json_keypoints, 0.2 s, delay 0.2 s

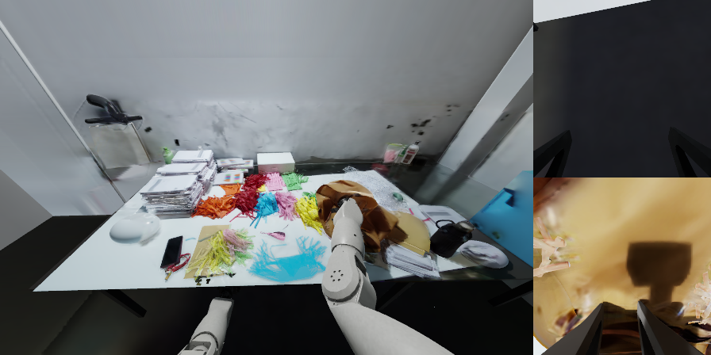R 706 -370 27, 2 -10 -100, 12 -99 10, 32. L 594 292 -291, 77 8 -63, -3 -99 -16, 89. Base. Camera 153 61 775, 84 0 -55, 0 -100 0
{"right": {"points": [703.6, -358.9, 146.6, 703.1, -344.8, 24.6, 709.6, -396.0, 29.7]}, "left": {"points": [501.4, 282.2, -215.8, 592.6, 238.2, -300.1, 595.8, 345.7, -282.2]}, "base": [0.0, 0.0, 0.000]}

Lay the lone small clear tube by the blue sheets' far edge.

{"right": {"points": [703.5, -364.2, 138.5, 699.8, -351.3, 16.5, 705.2, -401.7, 21.7]}, "left": {"points": [501.4, 282.1, -215.8, 592.5, 238.2, -300.4, 595.7, 345.7, -282.4]}}
